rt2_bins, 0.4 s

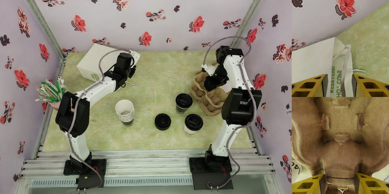R 356 -342 158, -1 4 -100, 44 -90 -4, 34. L 503 96 199, 86 -10 -50, -35 -83 -43, 30. Camera -168 8 965, 51 0 -86, -2 -100 0

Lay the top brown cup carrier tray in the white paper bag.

0 128 128 128 128 127 129 167 124 127 131 124 147 118 172
